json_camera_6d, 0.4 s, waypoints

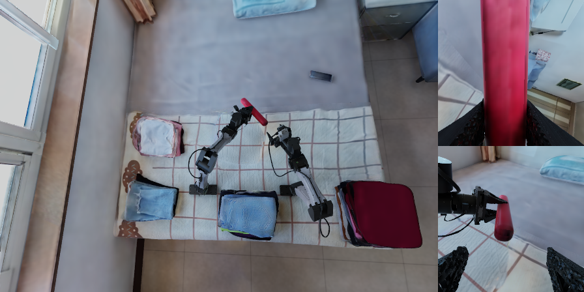R 322 -92 1188, -41 -72 56, 86 -50 -2, 85. L 213 -239 1342, 66 -65 37, -8 -56 -83, 39. Camera 1459, -14 -21 -97
{"right": {"position": [0.322, -0.092, 1.188], "rotation": [-0.300, -0.477, -0.826, 0.863, -0.504, -0.023], "gripper": 0.085}, "left": {"position": [0.213, -0.239, 1.342], "rotation": [-0.748, -0.514, 0.420, -0.081, -0.557, -0.827], "gripper": 0.039}}

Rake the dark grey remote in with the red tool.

{"right": {"position": [0.321, -0.092, 1.188], "rotation": [-0.296, -0.476, -0.828, 0.863, -0.505, -0.018], "gripper": 0.084}, "left": {"position": [0.227, -0.247, 1.322], "rotation": [-0.721, -0.549, 0.424, -0.130, -0.493, -0.860], "gripper": 0.000}}
